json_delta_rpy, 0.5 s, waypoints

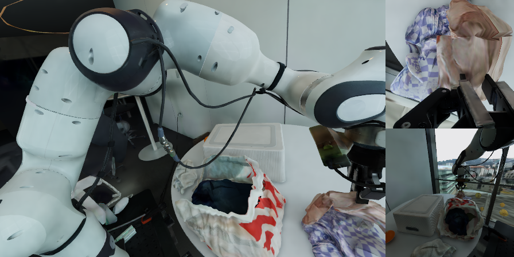R 654 -291 164, 2 -3 -100, 80 60 0, 26. Camera 205 -387 557, 36 84 -40, 86 -46 -20

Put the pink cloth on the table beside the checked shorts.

{"arm": {"position": {"x": -24.8, "y": -25.3, "z": -78.0}, "rotation": {"roll": 1.5, "pitch": 1.4, "yaw": 1.5}, "grip": 0.00}}
